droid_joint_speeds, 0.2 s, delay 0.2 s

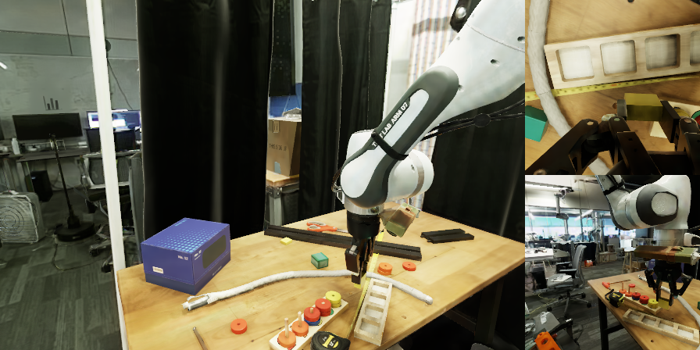R joints -7 0 -9 -147 2 146 -27, 431 -125 74, -1 1 -100, -15 99 2, 32. Camera 134 470 486, 70 -67 -24, -70 -72 -3

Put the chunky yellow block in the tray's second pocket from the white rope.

[-0.02, 0.02, -0.04, -0.05, 0.00, 0.08, -0.19, 1.00]
